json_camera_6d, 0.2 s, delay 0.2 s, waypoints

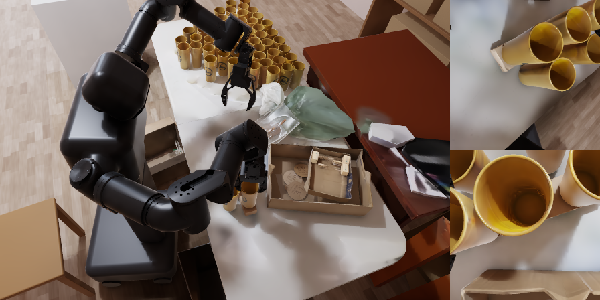R 91 142 1129, -1 56 83, 100 8 -4, 61. L 45 -162 1254, -17 92 35, -96 -23 15, 86. Camera 1154, 1 -58 -82
{"right": {"position": [0.091, 0.142, 1.129], "rotation": [0.092, -0.822, 0.562, 0.996, 0.083, -0.042], "gripper": 0.061}, "left": {"position": [0.045, -0.162, 1.254], "rotation": [-0.217, 0.310, -0.926, -0.961, -0.233, 0.148], "gripper": 0.086}}

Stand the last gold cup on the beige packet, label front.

{"right": {"position": [0.093, 0.142, 1.131], "rotation": [0.109, -0.818, 0.565, 0.994, 0.092, -0.058], "gripper": 0.048}, "left": {"position": [0.045, -0.162, 1.254], "rotation": [-0.217, 0.317, -0.923, -0.962, -0.228, 0.148], "gripper": 0.086}}
